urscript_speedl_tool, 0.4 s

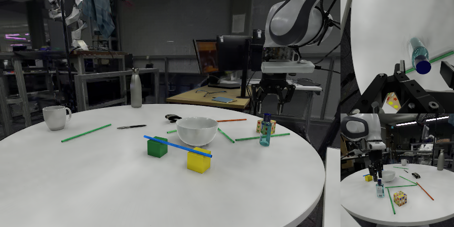R 347 178 718, 0 100 1, -98 0 20, 58. Camera 303, 0 25 97, 100 0 0

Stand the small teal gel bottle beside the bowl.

speedl(in_tool([0.001, 0.000, 0.052, -0.01, -0.01, -0.02]), a=5)
rq_move(86)
